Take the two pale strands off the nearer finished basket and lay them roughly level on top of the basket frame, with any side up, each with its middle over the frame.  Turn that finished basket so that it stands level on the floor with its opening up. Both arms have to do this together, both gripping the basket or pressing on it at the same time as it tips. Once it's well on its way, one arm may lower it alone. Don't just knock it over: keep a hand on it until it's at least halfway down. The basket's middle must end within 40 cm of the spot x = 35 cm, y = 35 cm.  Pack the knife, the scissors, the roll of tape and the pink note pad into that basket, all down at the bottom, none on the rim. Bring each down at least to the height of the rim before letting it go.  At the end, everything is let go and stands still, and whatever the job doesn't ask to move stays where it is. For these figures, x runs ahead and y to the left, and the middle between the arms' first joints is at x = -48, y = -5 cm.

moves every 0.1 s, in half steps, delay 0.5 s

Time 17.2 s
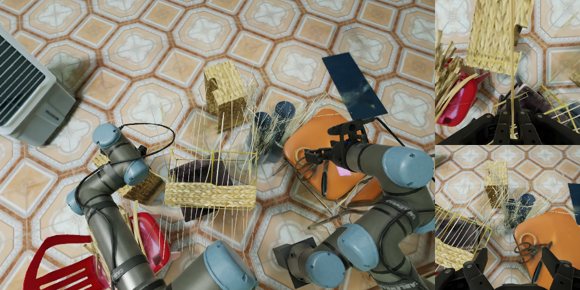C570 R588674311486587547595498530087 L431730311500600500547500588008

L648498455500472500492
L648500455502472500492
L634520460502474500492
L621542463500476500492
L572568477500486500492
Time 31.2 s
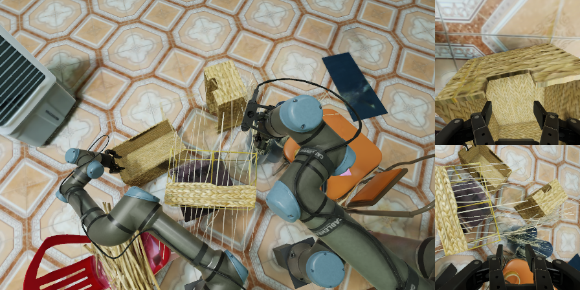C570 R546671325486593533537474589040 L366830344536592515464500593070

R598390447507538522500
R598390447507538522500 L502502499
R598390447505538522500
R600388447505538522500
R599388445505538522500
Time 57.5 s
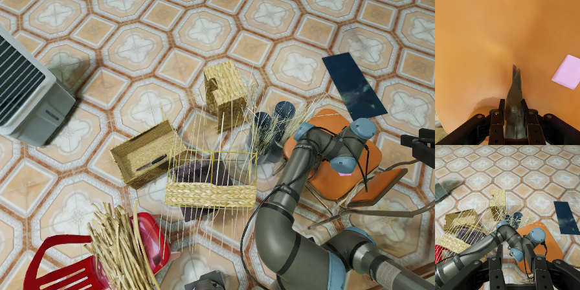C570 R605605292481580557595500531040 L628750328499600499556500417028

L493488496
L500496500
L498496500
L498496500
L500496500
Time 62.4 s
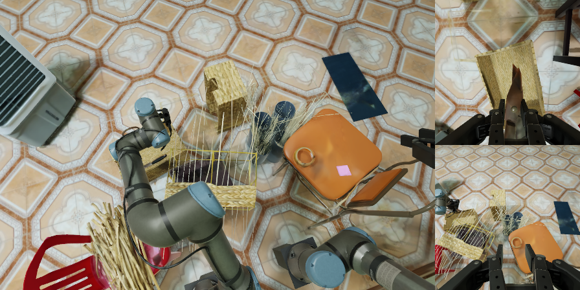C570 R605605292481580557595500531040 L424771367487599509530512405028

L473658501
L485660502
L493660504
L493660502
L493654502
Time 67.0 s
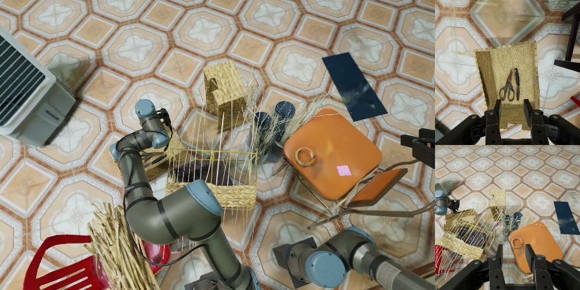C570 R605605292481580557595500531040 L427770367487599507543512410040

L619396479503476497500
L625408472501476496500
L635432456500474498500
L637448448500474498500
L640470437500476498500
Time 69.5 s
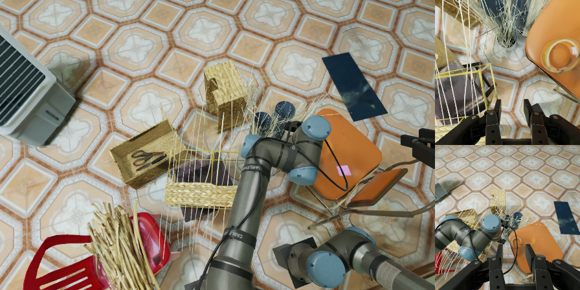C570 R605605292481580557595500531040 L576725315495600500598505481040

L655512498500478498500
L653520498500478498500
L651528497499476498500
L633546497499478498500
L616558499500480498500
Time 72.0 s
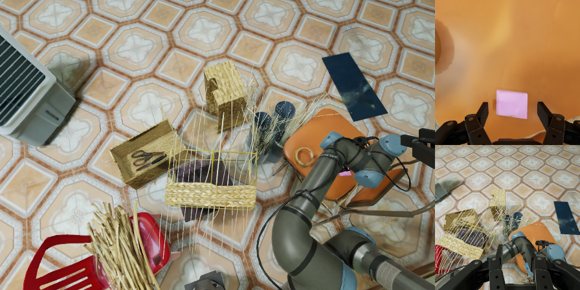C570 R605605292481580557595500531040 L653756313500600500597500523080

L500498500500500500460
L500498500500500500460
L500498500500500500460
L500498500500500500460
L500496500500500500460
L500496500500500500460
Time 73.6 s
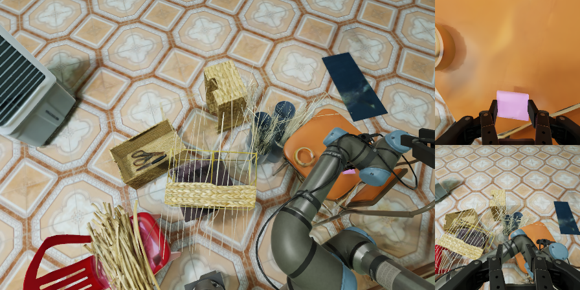C570 R605605292481580557595500531040 L652746313500600500597500523052

hold
hold
hold
hold
L482496499500496500490
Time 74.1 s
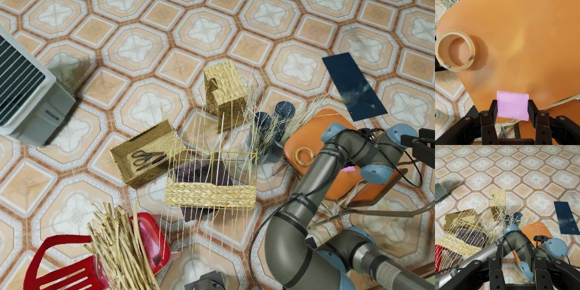C570 R605605292481580557595500531040 L645735313500600500597500523052

L465494499500492498490
L424488499499484498490
L400486497499480496490
L369480498499474496490
L358478497499472496490
L350478499497470495490
L347480500497470495490
L350480507497470495490
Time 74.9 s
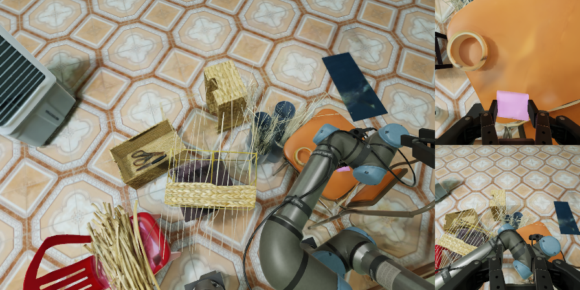C570 R605605292481580557595500531040 L633733313501600499595499530052

L349482511497470495490
L351484520497470495490
L350486524499470496490
L353488533499470496490
L355488535499470496490
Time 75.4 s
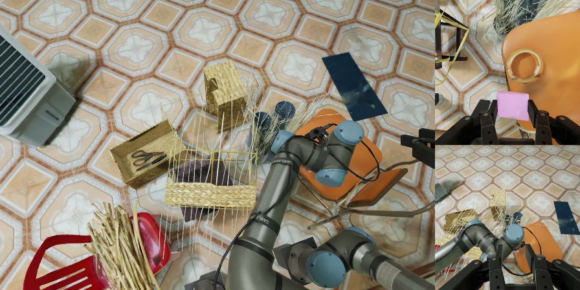C570 R605605292481580557595500531040 L599728313505600499586496551052

L355492544498470493490
L356494548497470495490
L358496557497470495490
L361496562497470495490
L363500568498470493490
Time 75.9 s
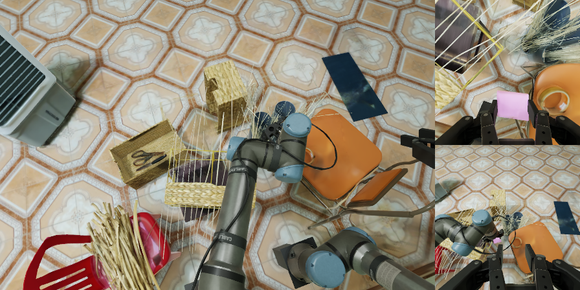C570 R605605292481580557595500531040 L565725319509600499571494570052

L364504571497470495490
L366504573497470495490
L364504573497470495490
L364504573497470495490
L364504571497470495490
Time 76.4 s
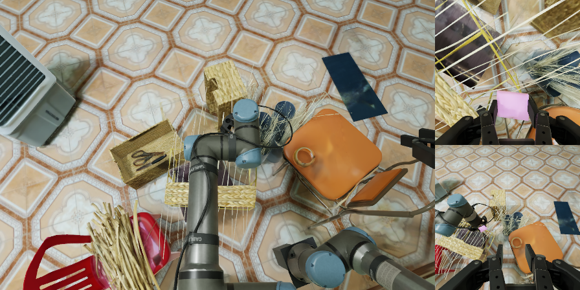C570 R605605292481580557595500531040 L532723332514599500552493585052

L366504571497470495490
L366504571497470495490
L366516571497470495490
L365528569498468493490
L371556560498466493490
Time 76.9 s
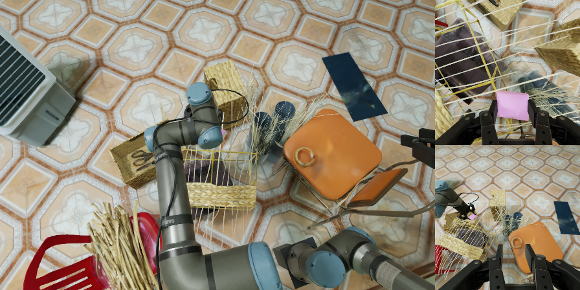C570 R605605292481580557595500531040 L501723348517599502530493595052

L377574553498464493490
L395604539497464495490
L405618532498466493490
L425636518496468493490
L433642512496470493490
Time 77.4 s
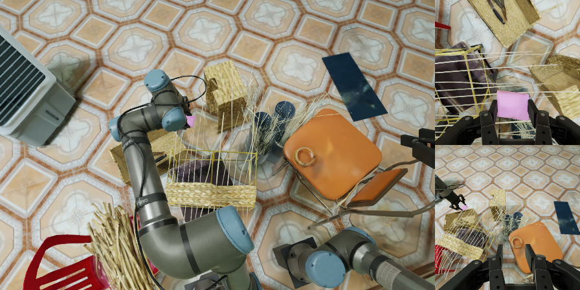C570 R605605292481580557595500531040 L470727364520598505505494600052

L445648505497470495490
L446650503497470495490
L448650503497470495490
L447650505497470495490
L458652504497472495490
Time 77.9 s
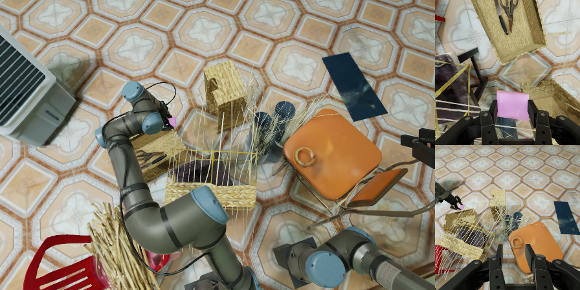C570 R605605292481580557595500531040 L449753371523597509478496598052

L464656503498472493490
L479658503497482495490
L486660505499492498490
L502658507
L509660506
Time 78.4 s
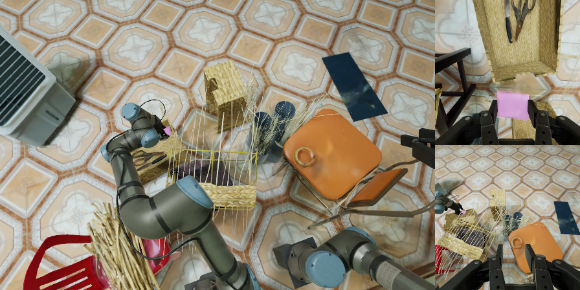C570 R605605292481580557595500531040 L438783372523597513458498591052

L513660505
L513658505
L514652503
L514646503
L514618503
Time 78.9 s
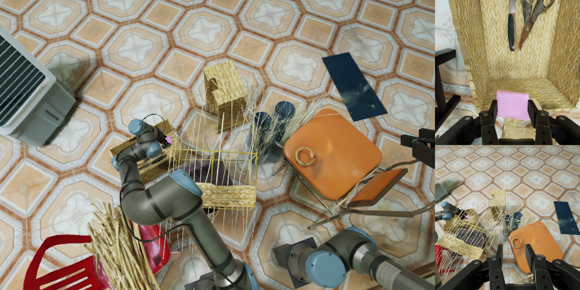C570 R605605292481580557595500531040 L434818373524596514449500586052

L513594505
L513564505
L513556505
L510532502
L506518500
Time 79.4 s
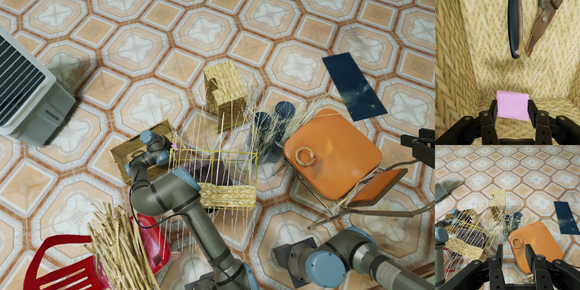C570 R605605292481580557595500531040 L436854374524596514449500586052

L505506497
L503504497
L503504497
L502504499
hold
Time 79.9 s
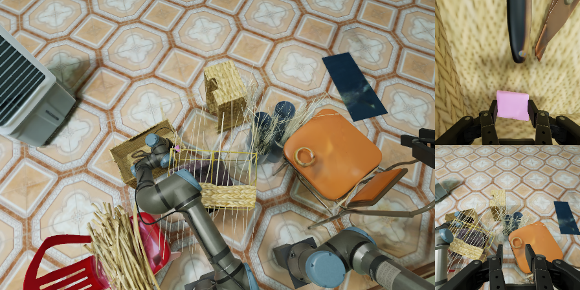C570 R605605292481580557595500531040 L438864376524596514449500586052

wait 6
L500500500500500500514
L500500500500500500510
L498482500500500500510
L496464499500500500505
L493420496
L488390497
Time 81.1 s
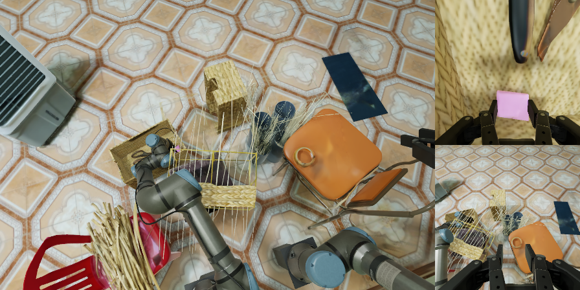C570 R605605292481580557595500531040 L438864375524596514449500586052

L485360494
L483350496
L483340494
L483340494
L485340494
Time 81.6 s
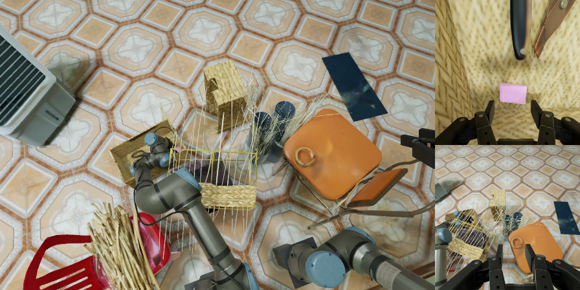C570 R605605292481580557595500531040 L438854374524596513449501586062

L487340495
L500342494502506500500
L510342492501510502500
L524344494503524503500
L536346495503534505500
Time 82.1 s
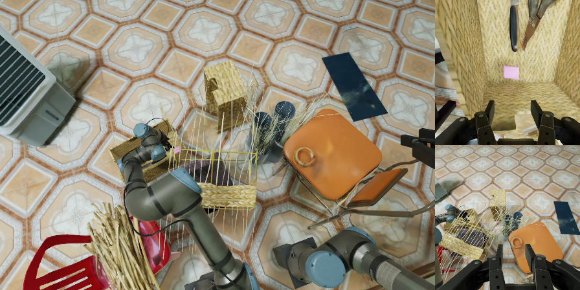C570 R605605292481580557595500531040 L435823373524596513449501586062

L547348495505540505500
L550348496504540507500
L552350497505538505500
L552350497505540505500
L560352492505540505500
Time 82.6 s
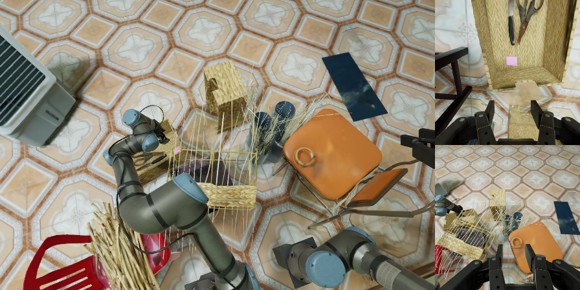C570 R605605292481580557595500531040 L437788371524596512458499591062

L565354490504542507500
L580368477504544507500
L592380470505546505500
L613406454507548506500
L621426448505546505500
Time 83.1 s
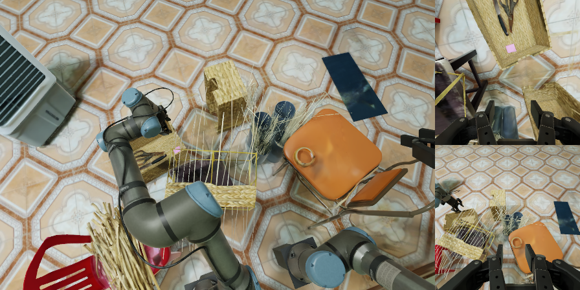C570 R605605292481580557595500531040 L449755370524597507488496599062

L630454436504544507500
L633470433504542507500
L636486427505542505500
L636492427505540505500
L634496427505540505500
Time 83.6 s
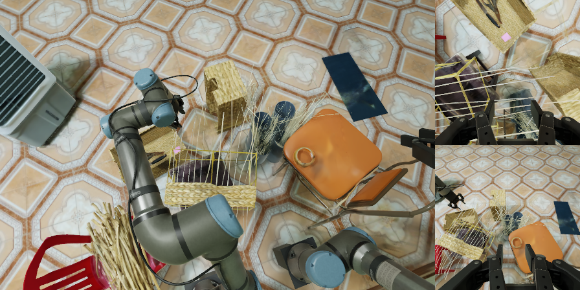C570 R605605292481580557595500531040 L470729364521598502524492597062

L634496427505538505500
L634494429505540505500
L634496429505540505500
L634496427505540505500
L634496427505538505500
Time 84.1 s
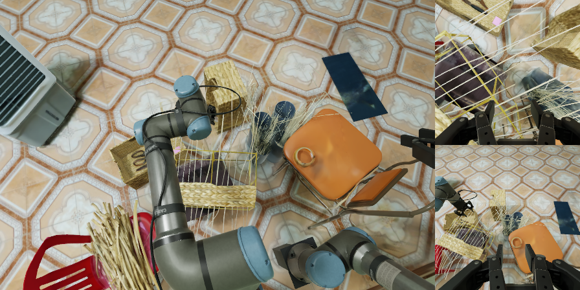C570 R605605292481580557595500531040 L501724348517598499555491583062

L634496427505538505500
L634498427505540505500
L637498434503540505500
L639498440503540505500
L646500461505542505500
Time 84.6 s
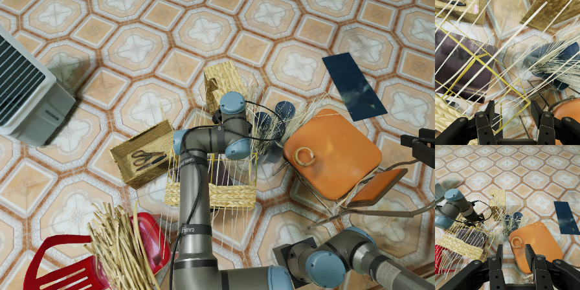C570 R605605292481580557595500531040 L532724332513599497578492562062

L649504476505542505500
L650508503505542505500
L648508517503540505500
L647518531503540505500
L646526535505540505500
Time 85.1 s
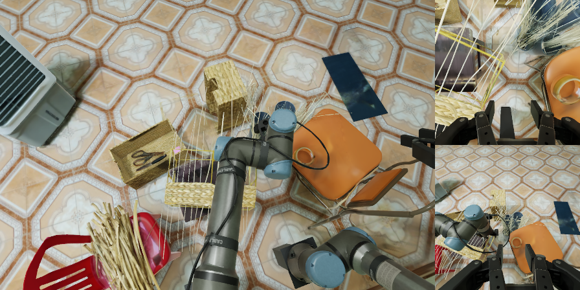C570 R605605292481580557595500531040 L567724316507600497595494531062

L626546532505538505500
L609558528503536505500
L572556518501526502500
L550544513501518502500
L519522505502508500500
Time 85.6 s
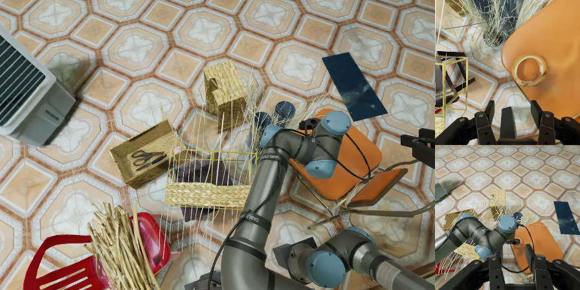C570 R605605292481580557595500531040 L598727319503600498600497502062

L508508502
L498498501
L498496501
L500496502
L500496502
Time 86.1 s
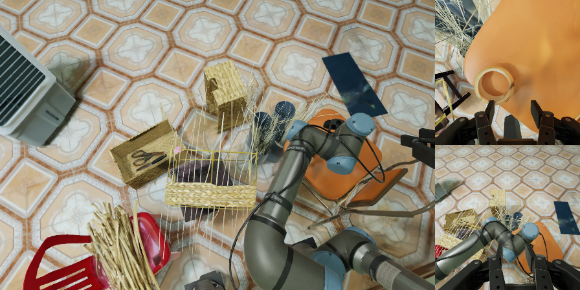C570 R605605292481580557595500531040 L618738323500600499598500481062

L500496502
hold
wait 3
L499514506500500500478
L498528514500500500478
L498554518500500502479
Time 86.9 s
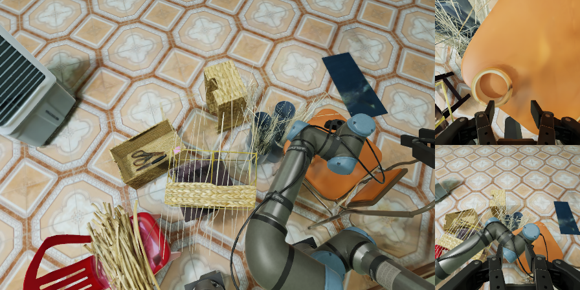C570 R605605292481580557595500531040 L618738324500600500598500480062

L496572516500500502494
L496566507
L498552501
L500538498
L500536498
L500524498
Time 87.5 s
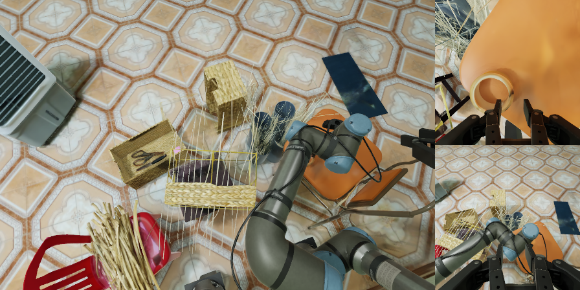C570 R605605292481580557595500531040 L618745327500600500598500480040

L499516498
L500508498
L500508498
L500508498
L500506498
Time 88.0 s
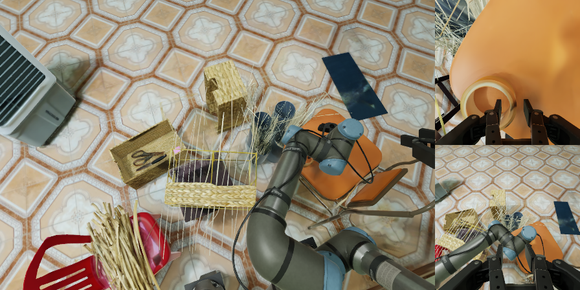C570 R605605292481580557595500531040 L618753327500600501598500480040

L500506498
hold
hold
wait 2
L500500500500500500460
L500500500500500500460
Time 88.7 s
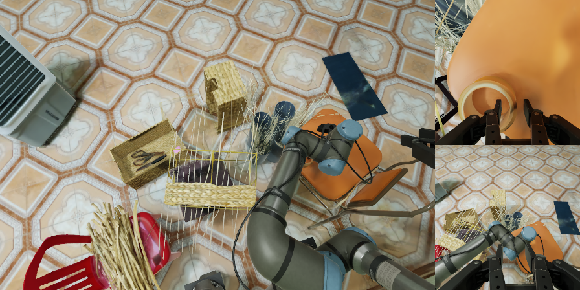C570 R605605292481580557595500531040 L618754327500600500598500480040

L500500500500500500461
L500500500500500500476
L500484500500500500490
L500468500500500500490
L496436499500500500490
L492412498
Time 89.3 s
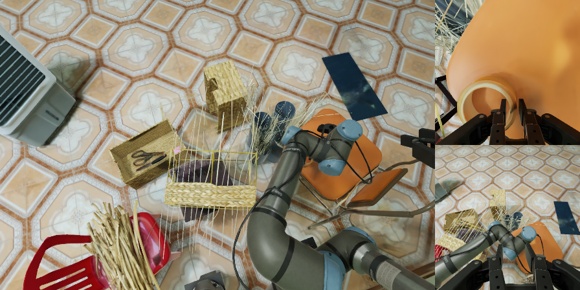C570 R605605292481580557595500531040 L618754327500600500598500480017

L476404490
L461410484
L457430483
L465450485
L481476493
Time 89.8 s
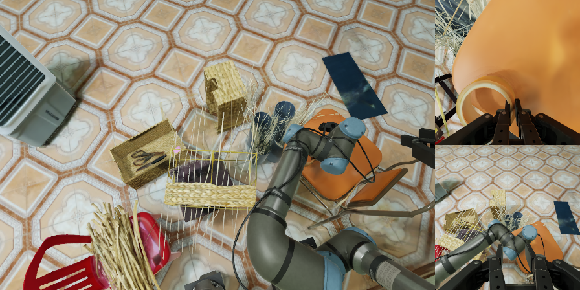C570 R605605292481580557595500531040 L618748326499600500598500480010

L492486498
L500494502
L500494502
L498496500
hold
